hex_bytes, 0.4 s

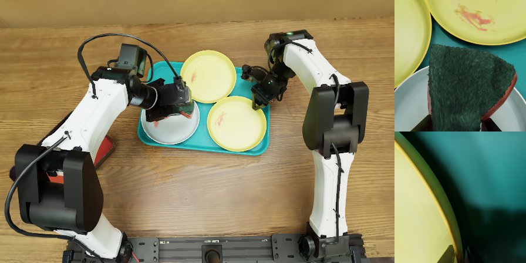R 178 769 352, -27 93 -26, 70 38 61, 4. L -69 670 306, 58 81 12, 8 9 -99, 32. Camera 788, -1 94 33, 100 1 0

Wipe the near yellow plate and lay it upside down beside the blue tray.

800800800800800800FFFBE8803ADC67783EA86FFF
